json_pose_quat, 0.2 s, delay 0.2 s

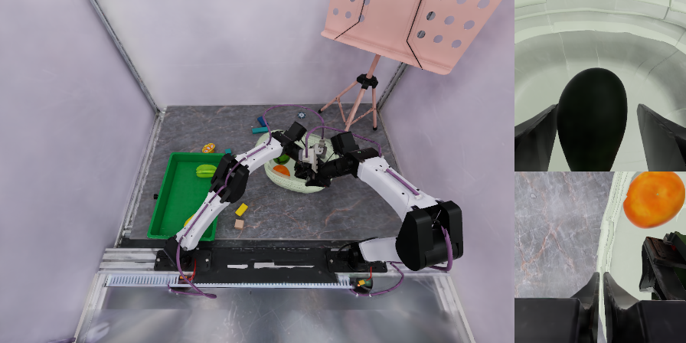R 254 -142 126, 8 73 -68, 99 -13 -2, 4. L 348 -191 35, -32 -80 -51, -94 32 9, 74. Camera -111 13 855, 49 3 -87, 1 -100 -3
{"right": {"position": [0.254, -0.142, 0.126], "rotation": [0.270, -0.691, -0.601, -0.296], "gripper": 0.004}, "left": {"position": [0.348, -0.191, 0.035], "rotation": [0.423, 0.527, -0.692, 0.254], "gripper": 0.074}}

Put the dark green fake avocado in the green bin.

{"right": {"rotation": [0.270, -0.692, -0.601, -0.296], "gripper": 0.000}, "left": {"position": [0.349, -0.191, 0.035], "rotation": [0.420, 0.526, -0.694, 0.256], "gripper": 0.056}}
